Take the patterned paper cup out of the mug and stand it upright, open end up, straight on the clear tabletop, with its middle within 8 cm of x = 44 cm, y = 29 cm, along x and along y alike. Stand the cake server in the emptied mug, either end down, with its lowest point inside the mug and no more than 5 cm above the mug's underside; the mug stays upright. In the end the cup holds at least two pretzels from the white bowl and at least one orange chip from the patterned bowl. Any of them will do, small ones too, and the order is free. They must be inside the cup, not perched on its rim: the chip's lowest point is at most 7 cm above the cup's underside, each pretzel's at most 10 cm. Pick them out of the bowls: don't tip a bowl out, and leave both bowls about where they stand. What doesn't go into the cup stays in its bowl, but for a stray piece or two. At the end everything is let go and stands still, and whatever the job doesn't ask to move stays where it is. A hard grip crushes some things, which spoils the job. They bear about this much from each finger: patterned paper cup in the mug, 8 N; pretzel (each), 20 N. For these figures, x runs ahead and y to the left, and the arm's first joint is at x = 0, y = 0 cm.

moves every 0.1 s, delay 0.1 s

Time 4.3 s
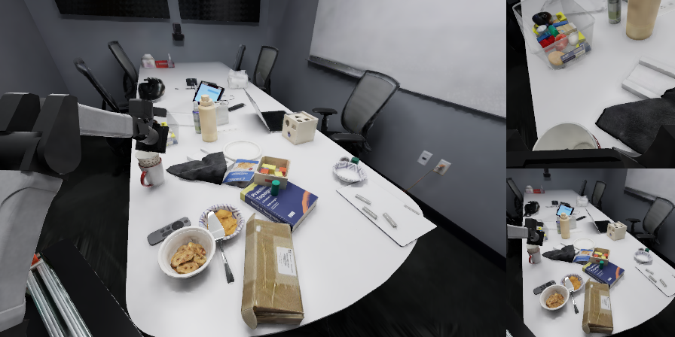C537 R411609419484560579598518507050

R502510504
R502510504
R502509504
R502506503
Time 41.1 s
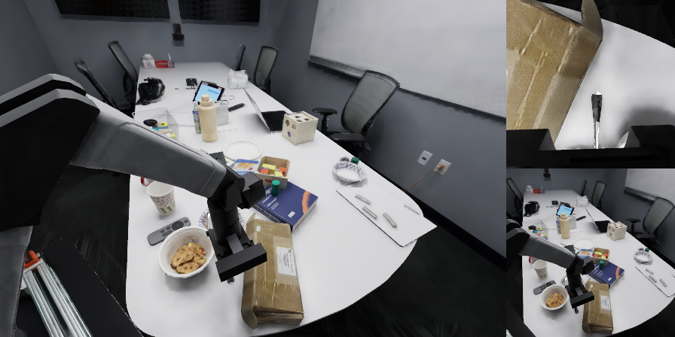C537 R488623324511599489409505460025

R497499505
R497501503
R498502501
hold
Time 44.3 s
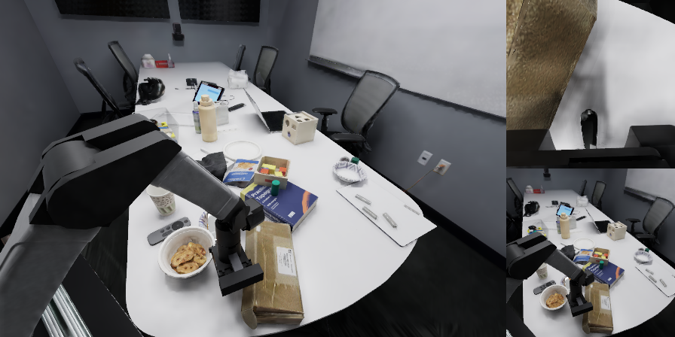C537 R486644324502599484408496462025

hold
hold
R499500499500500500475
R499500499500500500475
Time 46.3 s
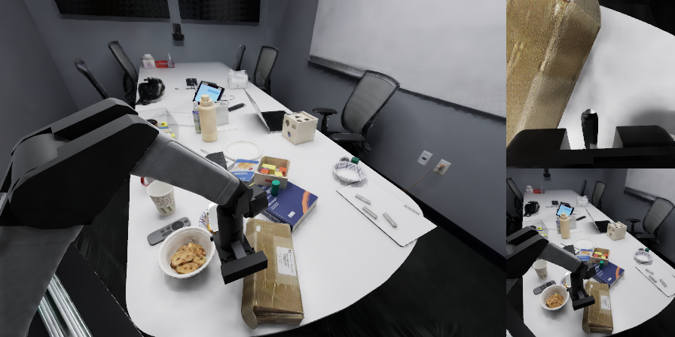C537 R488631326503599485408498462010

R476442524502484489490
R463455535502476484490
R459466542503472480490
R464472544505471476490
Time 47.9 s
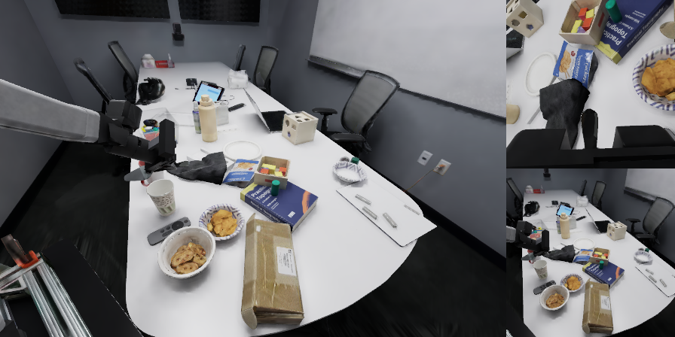C537 R441596380558561554521553418010

R467451564513470470490
R465453564512470470490
R462453563512469470490
R459455562512468471490
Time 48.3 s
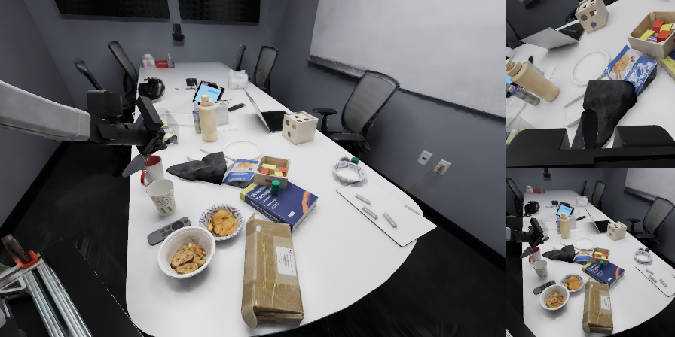C537 R431587397550541576558549435010

R456457561512467471490
R455463560512467471490
R453467558512467471490
R452473556511466471490
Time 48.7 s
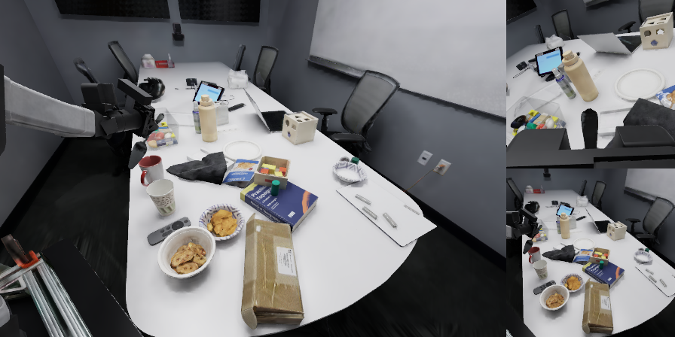C537 R418578415531523592586535463010

R450477555511466471490
R453480550510468473490
R455483544509470474490
R468488527506479481490
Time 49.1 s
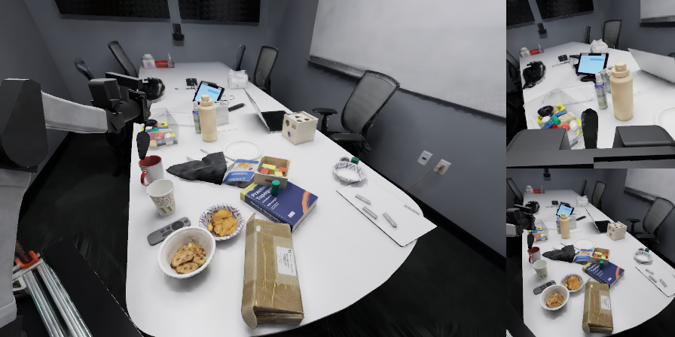C537 R406573433504509600599514495010

R480495513503487488490
R490501503500493493490
R495502502499496496490
R496502503499498497490
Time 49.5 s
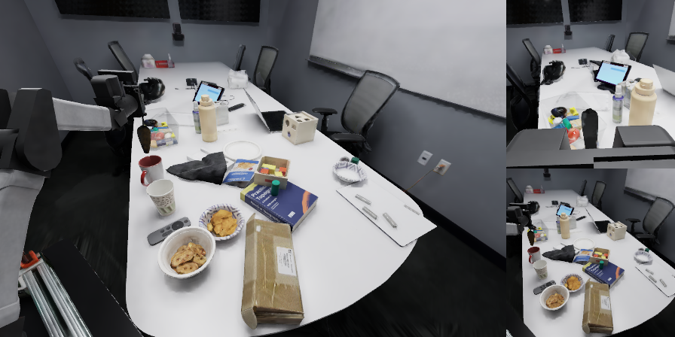C537 R400571437491505599600503509010

R498502503
R498501503
R499502501
R499501501
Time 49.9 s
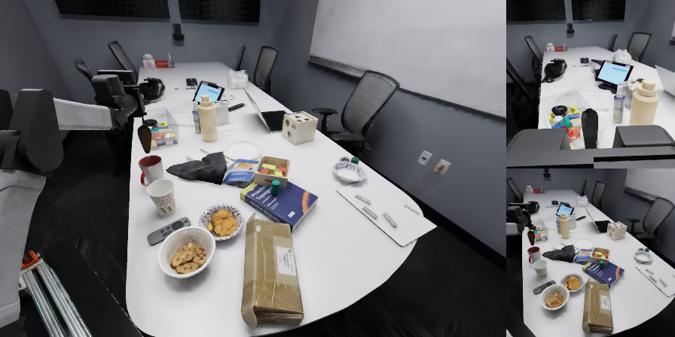C537 R400571438489506599599501511010

hold
hold
hold
hold
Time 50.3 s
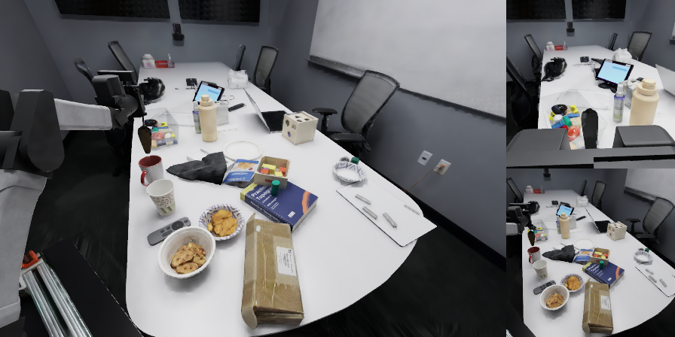C537 R400572438489506599599501511010

R500513500
R500526500499500500490
R500541500
R501552498497500500490
R501544497
R501540497
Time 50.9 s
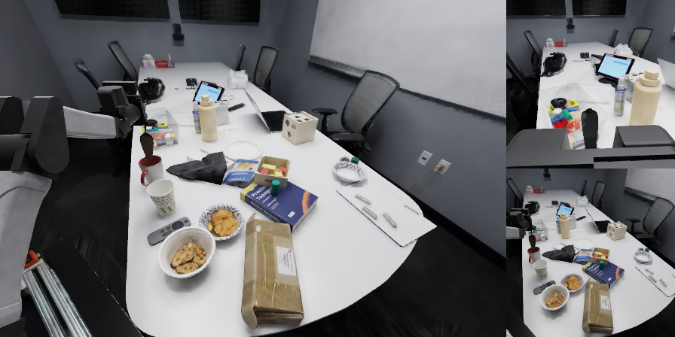C537 R399582438489509599599501511010

R500532498500500500490
R500519499
R501521498
R501522497500500500490
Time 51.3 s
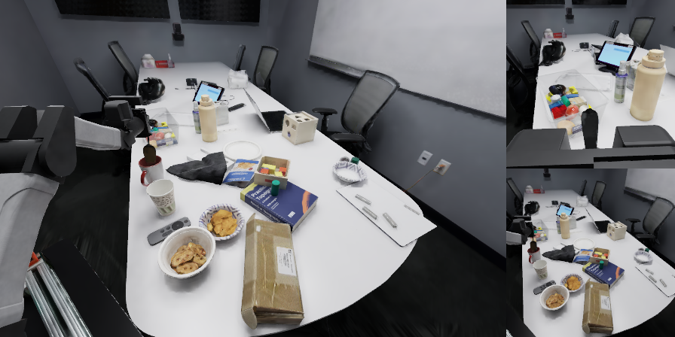C537 R400593438489512599599501511010

R501524497
R501521497
R501519497
R501516496500500500490
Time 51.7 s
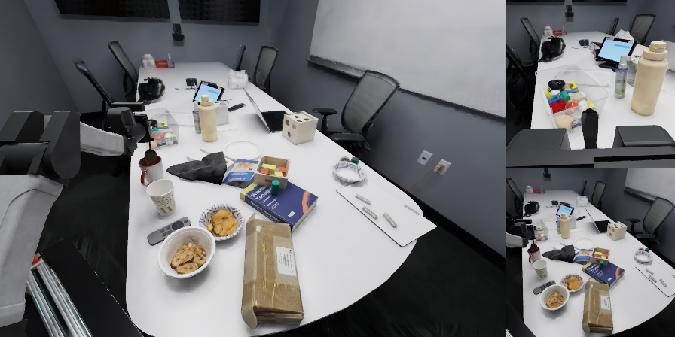C537 R400598438489513599599501511010

R501514497
R501514497500500500490
R501514497
R501515496
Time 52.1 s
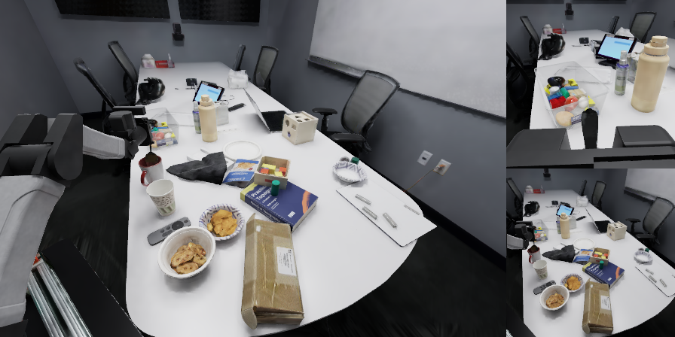C537 R400601437489514598599501511010

R501514497499500500490
R501511497
R500508497
R501506497
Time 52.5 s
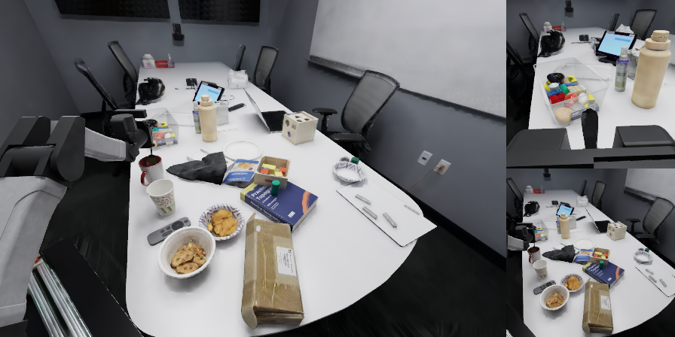C537 R400604437489515598599501511010

R501504497
R501504497
R501504497
R501504497
R501502498
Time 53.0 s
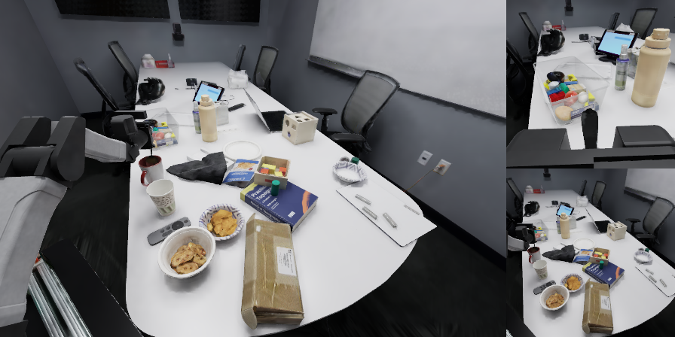C537 R400605437489516598599501511010

hold
R500496501
R500496501
R500498501
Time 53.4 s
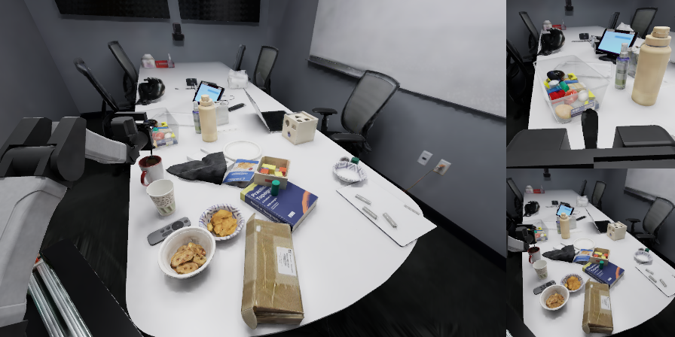C537 R400606436489516598599501511010

hold
hold
R500499500500500500520
R500499500500500500520
R500499500500500500519
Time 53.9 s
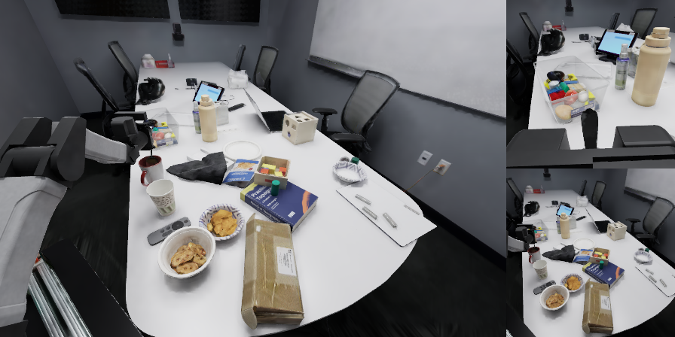C537 R400606436489515598599501511021

hold
hold
hold
hold
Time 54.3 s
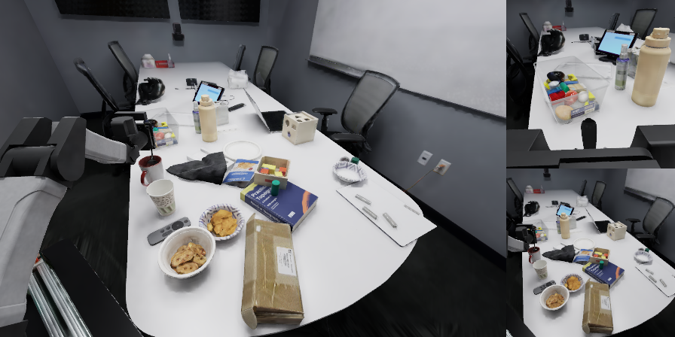C537 R400606436489515598599501511030

hold
R502487487501500500500
R504475474502500501500
R512466459501501501500
R519448457505503501500
R531443456501506503500
